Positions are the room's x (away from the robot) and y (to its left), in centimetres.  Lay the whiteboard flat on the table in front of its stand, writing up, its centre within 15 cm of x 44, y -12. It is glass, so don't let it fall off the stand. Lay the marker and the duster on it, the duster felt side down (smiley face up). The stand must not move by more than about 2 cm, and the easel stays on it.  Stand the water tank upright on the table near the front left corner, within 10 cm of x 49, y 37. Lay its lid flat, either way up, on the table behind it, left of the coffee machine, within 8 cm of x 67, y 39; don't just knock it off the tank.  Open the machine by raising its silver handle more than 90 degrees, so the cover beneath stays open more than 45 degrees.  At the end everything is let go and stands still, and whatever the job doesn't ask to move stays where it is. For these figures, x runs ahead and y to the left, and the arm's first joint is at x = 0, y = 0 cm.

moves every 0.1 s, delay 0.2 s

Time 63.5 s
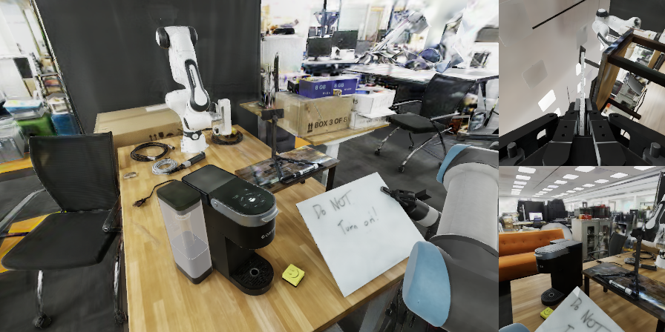C530 R616639436416455529473582550005

R496512505495500496495
R496513505495500497495
R496512505495500497495
R497512505495500496495
R497512505494500496495
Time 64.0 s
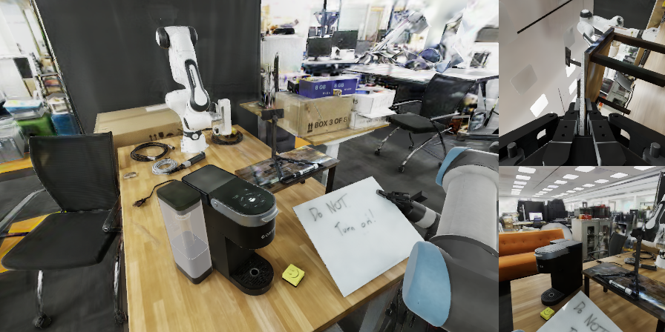C530 R615644439414462534477588542005

R497512505495499496495
R498512504495500497495
R498513504495500496495
R498512504495500496495
R498513504495500496495
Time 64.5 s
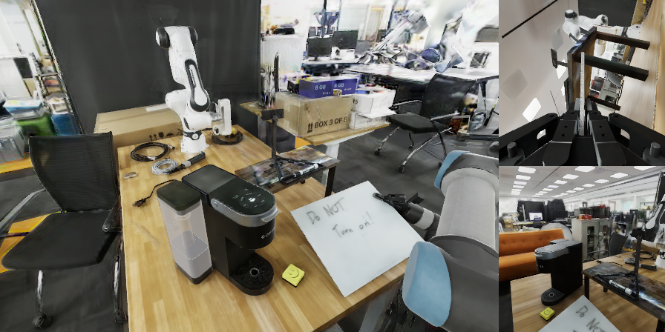C530 R614650441412469537481592533005

R498514503494500496495
R498513503495500497495
R499512503495500497495
R499513502495500496495
R499513502494500496495
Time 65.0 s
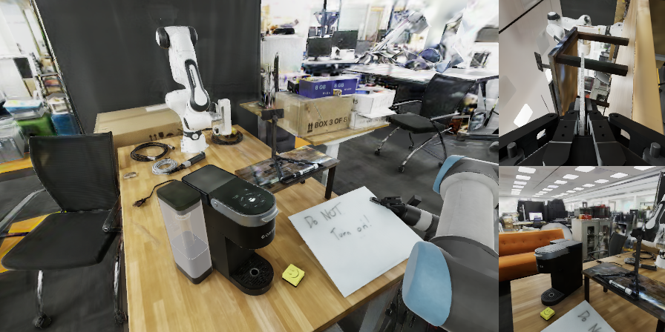C530 R613657443411478540486596523005

R499512502495500496495
R500511502496500497495
R500511501496500497495
R500509501496500497495
R500505501
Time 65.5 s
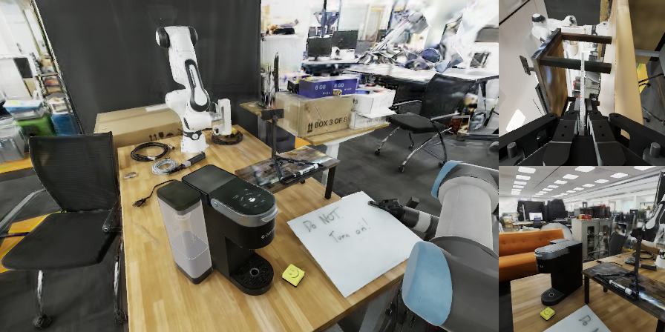C530 R613662444410485541491598515005

R500505501499500498495
R501506500499500499495
R501507500498500498495
R501506500497501498495
R500505501498501498495
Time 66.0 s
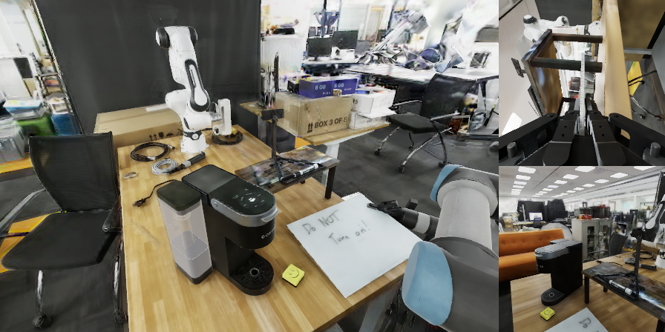C530 R613665444410489542493599510005

R500505501498500498495
R500505501
R500503500
R500502500499500499495
R500502500
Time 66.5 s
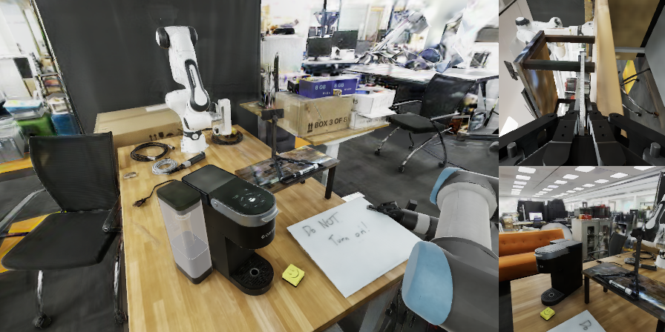C530 R613667444410493543495600507005

R500503501
R500503500500500499495
R500503501499500498495
R500503500
R500503501
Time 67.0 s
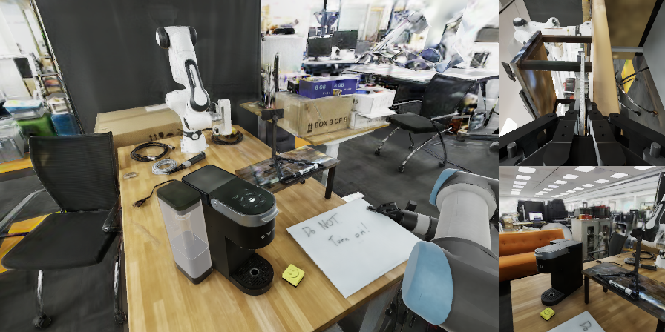C530 R613669444410495543496600504005

R500503500499500499495
R500503501
R500503501
R500503501500501499495
R500502501499501498495
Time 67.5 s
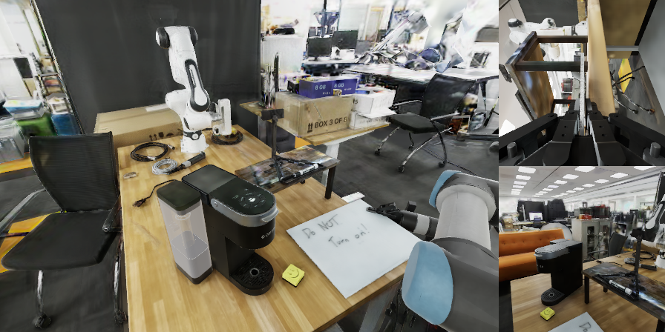C530 R613670444410496543497600502005

R500502501
hold
hold
hold
hold
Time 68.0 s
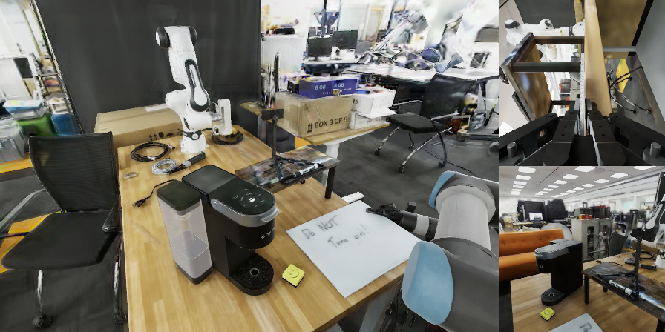C530 R613671444410498543498600501005

hold
R501500500500500500520
R502499500500500500520
R502499500500500500520
R501500500500500500509
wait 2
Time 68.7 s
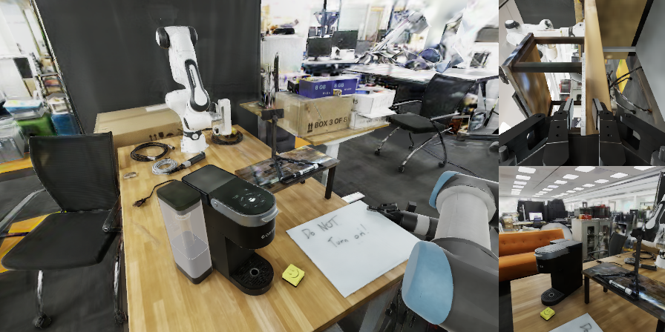C530 R614671444410498544498600501025

hold
R519501491
R555505474
R568506466
R544505477
R512502492
hold
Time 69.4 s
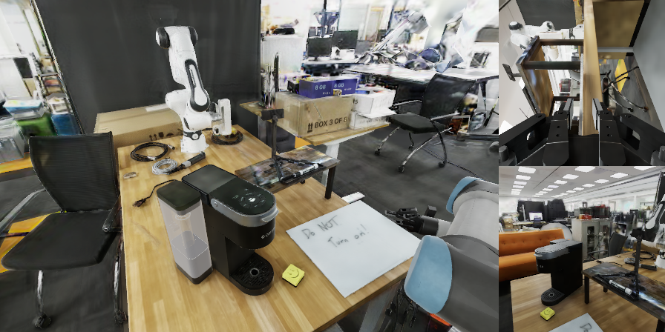C530 R631672436410498544499600501025

R499502500
R499502500
R499502500
hold
hold
hold
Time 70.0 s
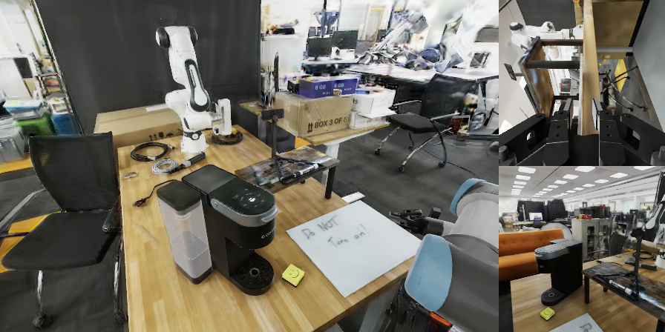C530 R632672435410498544498600501025

R498506499
R497512499
R492510496
R488505494
R489500495
R490499496
R489498495
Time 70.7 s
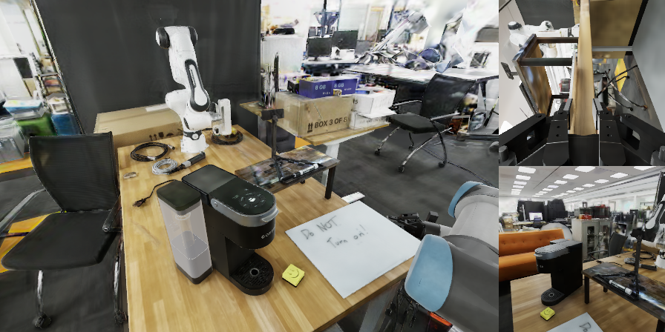C530 R629676433410498544498600500025

R490497496
R490497496
R490497497
R489497496
R491497497
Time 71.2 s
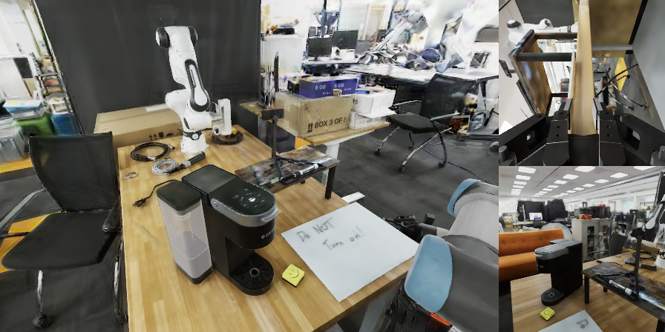C530 R625676431410498544498600500025

R492497496
R492497497
R493496498
R499496501
R504496503
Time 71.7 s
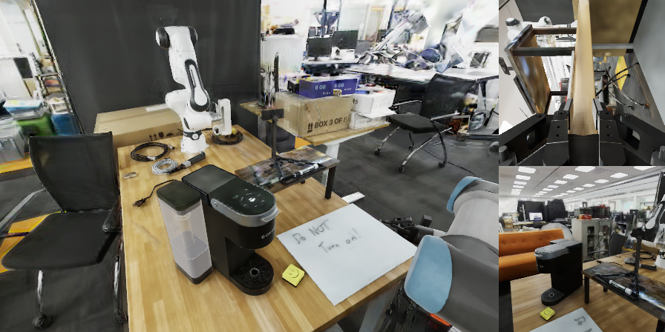C530 R620676429410498544498600500025

R506497504
R505498503
R507495503
R508492503
R508489503
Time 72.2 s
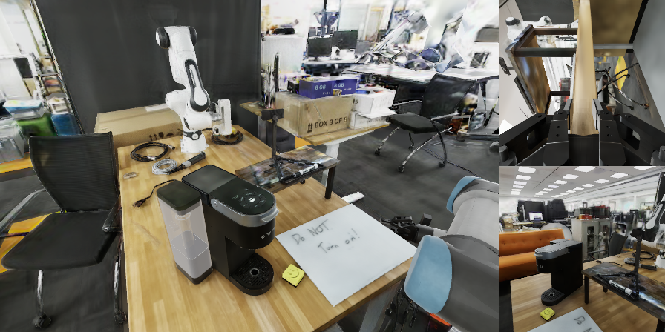C530 R621676430410498544498600501025

R507487503
R505490502
R504494502
R503497501
R503497501
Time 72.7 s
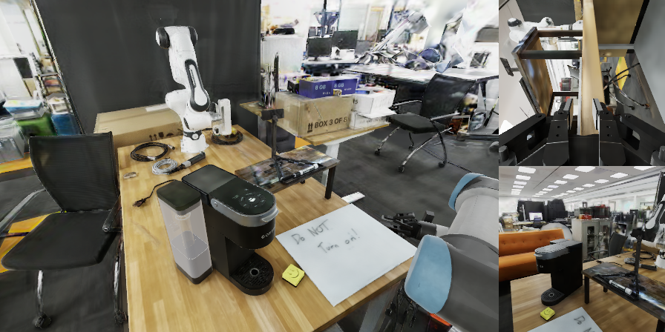C530 R623673431410498543498600501025

R502497500
R502497501
R502498501
R501499501
R501499500
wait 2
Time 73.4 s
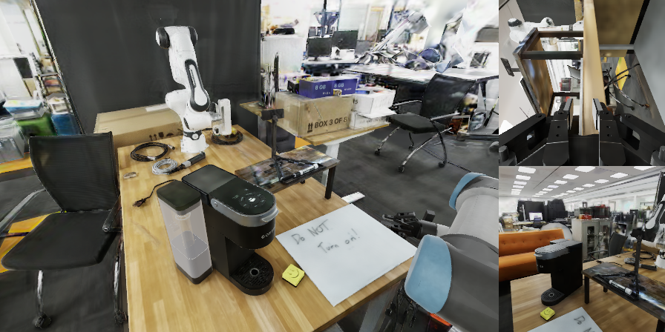C530 R624672431410498544498600501025

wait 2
R500495504
R499480516499502501500
R496458534498504502500
R491436551496507503500
R484420563495509503500
R475408569493511503500
R465402571491511502500
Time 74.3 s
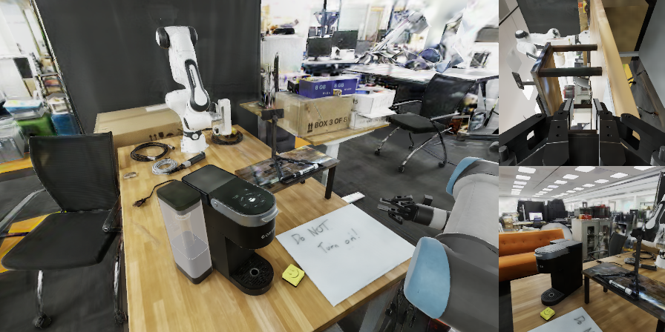C530 R622655444413497549496600498025

R454400566489512501500
R443403556487512499500
R434411540485512496500
R428420524484511494500
R426433505484511492500
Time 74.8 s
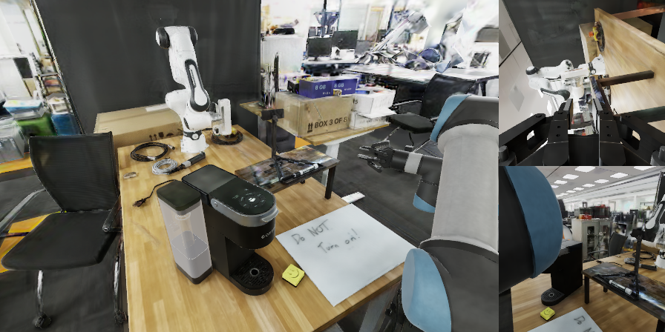C530 R604611473424506565492598482025

R427446488485509490500
R433459473486508488500
R440470463487506488500
R450480458488505489500
R460488459490503490500
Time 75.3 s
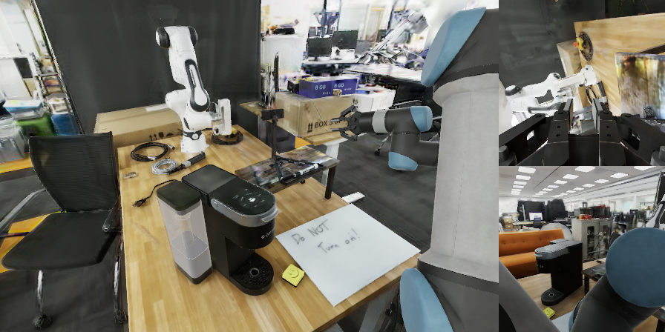C530 R569583470440536571503591458025

R472494466492502492500
R483498477495501495500
R492501490498500498500
R496502497
R498502499
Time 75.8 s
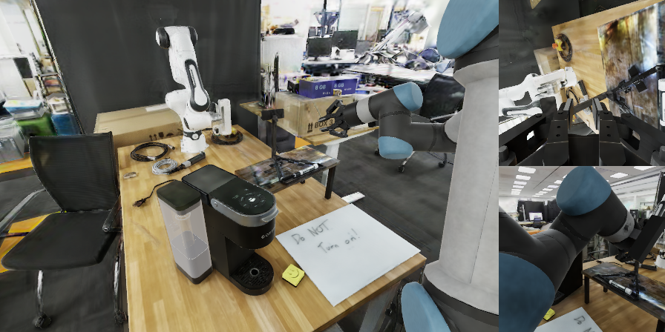C530 R558579456447549569511585448025

R498502499
R498502500
R499502500
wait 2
R500502501499500500500
R499506504497500499500
R497511509494501498500
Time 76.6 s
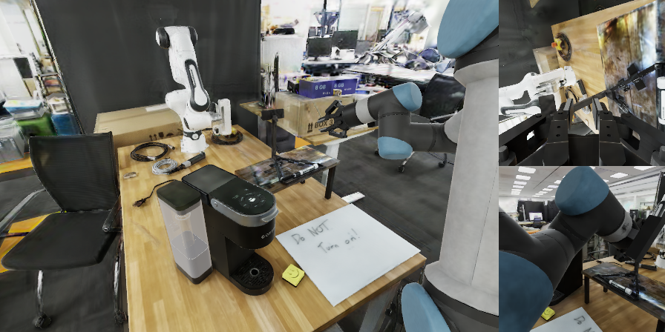C530 R557579456447550568512585448025

R495516513491501496500
R494521515488501494500
R492525515486501492500
R490528514484501491500
R488530512482500490500
